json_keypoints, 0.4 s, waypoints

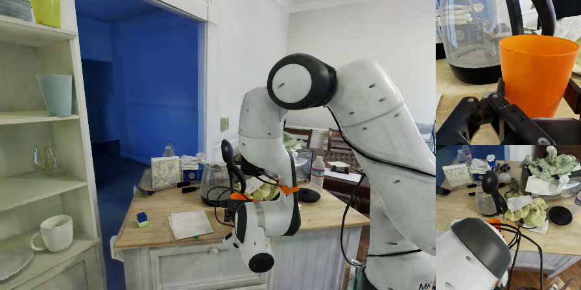R 489 -186 50, 64 -77 -8, -77 -63 -7, 66. Camera 93 556 512, 55 -80 -23, -82 -57 2
{"arm": {"points": [413.0, -93.7, 60.3, 522.4, -158.7, 53.5, 456.2, -212.8, 47.4]}}

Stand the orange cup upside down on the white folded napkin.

{"arm": {"points": [413.8, -78.3, 117.3, 503.6, -161.2, 120.5, 469.7, -185.8, 101.4]}}
